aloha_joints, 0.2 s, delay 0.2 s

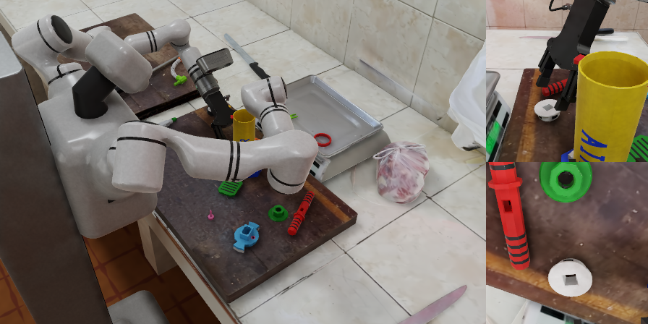R joints 58 77 -125 -96 -115 -72 36, 426 -96 120, 38 23 -90, -50 86 1, 58. L joints -40 -94 97 60 79 80 -99, 368 35 123, 1 -83 -56, -100 -2 1, 61. Camera -221 -833 1010, 42 60 -68, 82 -58 0
[-0.696, -1.646, 1.695, 1.053, 1.381, 1.402, -1.734, 0.99, 1.005, 1.347, -2.184, -1.679, -2.008, -1.251, 0.632, 0.94]

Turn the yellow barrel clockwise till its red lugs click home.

[-0.812, -1.549, 1.732, 1.111, 1.426, 1.461, -1.870, 1.00, 1.079, 1.327, -2.168, -1.837, -1.950, -1.397, 0.792, 0.95]
